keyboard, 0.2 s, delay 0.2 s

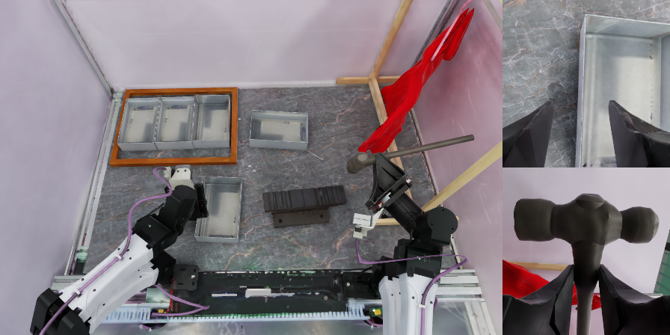R 284 676 381, -63 -11 77, -14 -96 -25, 26. L -183 913 383, 9 62 78, 99 -13 -1, 54. Camera 998, -1 88 48, 100 2 0

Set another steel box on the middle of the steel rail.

R> a1 r1 s1 x26
